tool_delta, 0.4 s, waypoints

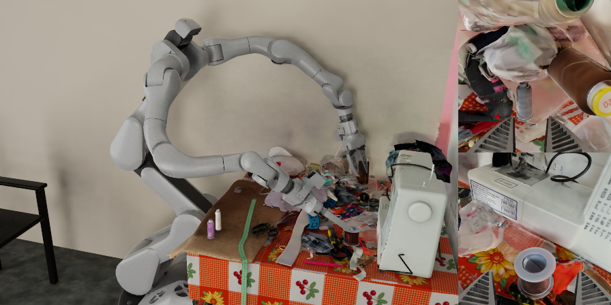R 387 777 1416, 78 61 10, 23 -13 -96, 92. L 583 771 1866, 30 94 -18, 85 -18 50, 36. Base. Camera 865, 0 34 94, 100 0 0

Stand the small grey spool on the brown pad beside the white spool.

R499500500500500500501 L513496553499502501501 B500500500
